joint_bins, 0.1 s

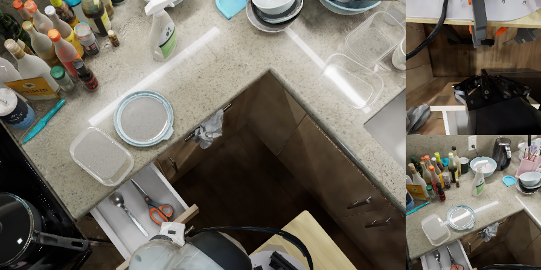R joints 6 18 9 -170 17 184 -2, 251 52 -66, -11 0 -99, -2 100 0, 0. Camera 221 -22 1258, 22 -17 -96, -62 -78 0

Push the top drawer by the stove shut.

131 129 125 132 128 127 128 1
